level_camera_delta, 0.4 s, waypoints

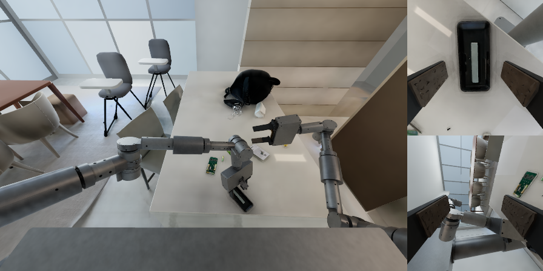R 231 435 441, -98 20 1, 20 98 10, 77. L 168 671 289, 16 96 -23, -83 1 -56, 77. Base. Camera 718, 0 70 71, 100 0 0

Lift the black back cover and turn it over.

R500500500500500500501 L498497506504501504501 B500500500
